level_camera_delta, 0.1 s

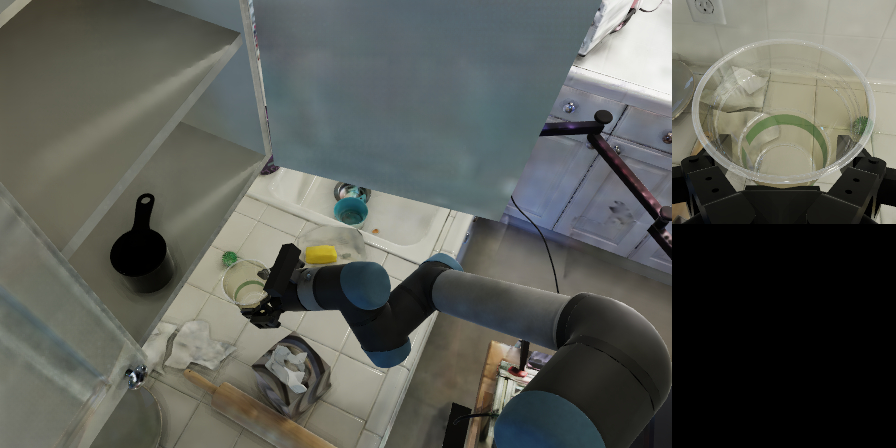R -153 1029 479, -72 65 25, 32 -1 95, 73. Camera 1263, 0 85 53, 100 0 0

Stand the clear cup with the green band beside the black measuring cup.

R530433490500517501460
